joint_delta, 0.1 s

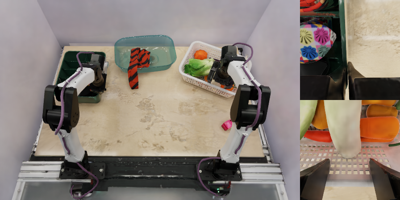R joints -4 113 89 -44 7 19, 431 -347 93, 35 -16 -92, -42 -91 0, 74. L joints -8 110 78 -40 -8 -4, 392 270 65, 32 10 -94, -3 -99 -11, 3. Camera -154 6 977, 48 0 -88, 1 -100 0

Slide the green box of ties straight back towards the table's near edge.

R498521509531505479499 L493454436518491494497
